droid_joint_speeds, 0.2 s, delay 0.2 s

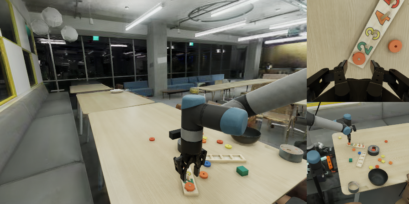R joints -181 -89 121 -123 -90 19, 442 127 73, 0 0 -100, -34 -94 0, 51. Camera 195 563 477, 68 -69 -24, -72 -70 -3

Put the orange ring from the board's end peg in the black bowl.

[0.00, 0.07, 0.04, -0.12, 0.00, 0.00, 0.40]
